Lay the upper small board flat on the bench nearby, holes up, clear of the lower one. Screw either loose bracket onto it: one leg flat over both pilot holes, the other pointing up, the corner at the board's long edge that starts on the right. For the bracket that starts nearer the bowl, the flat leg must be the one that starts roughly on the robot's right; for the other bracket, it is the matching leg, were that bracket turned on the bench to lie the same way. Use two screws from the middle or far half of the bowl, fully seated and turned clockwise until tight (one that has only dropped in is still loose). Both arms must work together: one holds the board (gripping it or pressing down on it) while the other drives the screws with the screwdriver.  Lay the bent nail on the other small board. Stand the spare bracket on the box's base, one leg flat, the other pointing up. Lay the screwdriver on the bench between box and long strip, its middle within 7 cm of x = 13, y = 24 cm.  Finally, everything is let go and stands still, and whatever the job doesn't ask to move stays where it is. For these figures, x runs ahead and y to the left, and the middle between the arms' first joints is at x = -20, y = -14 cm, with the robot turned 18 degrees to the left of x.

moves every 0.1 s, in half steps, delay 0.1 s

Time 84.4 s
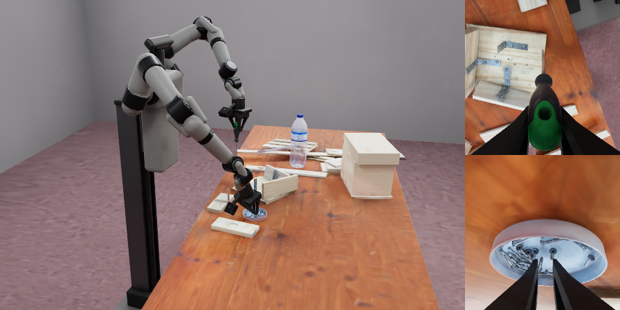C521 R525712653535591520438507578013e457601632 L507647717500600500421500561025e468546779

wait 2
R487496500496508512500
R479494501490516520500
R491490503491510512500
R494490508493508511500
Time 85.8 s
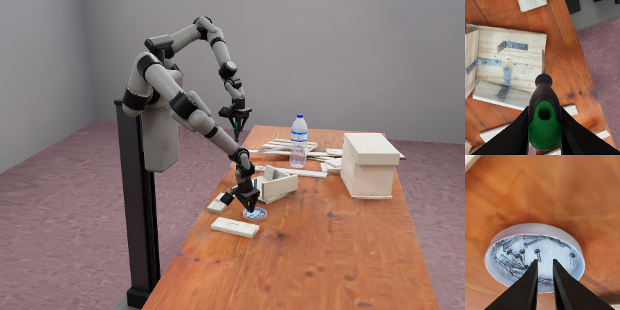C521 R521711653521598507449505586013e460598634 L507647717500600500421500561025e468546779

R502508499
R499508504
R498508505
R499504503
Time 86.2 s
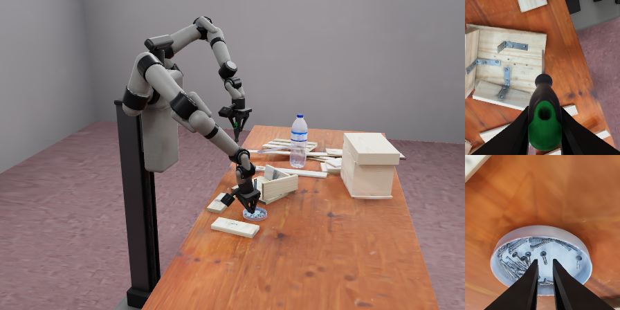C521 R521711652521598506449505586013e460599635 L507647717500600500421500561025e468546779

hold
hold
hold
R501504502500496500500
R500506500
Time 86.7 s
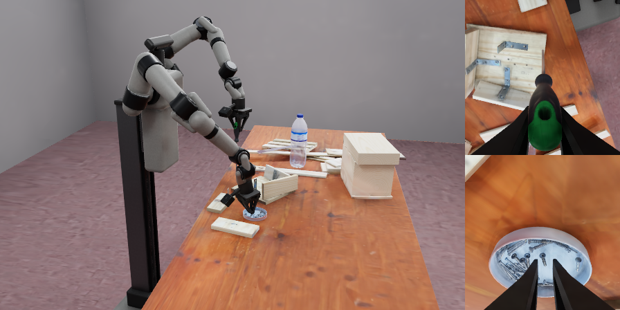C521 R521712652521598505448506585013e460599635 L507647717500600500421500561025e468546779

R498506501501494502500
R498508501501492502500
R501504502
R498504505
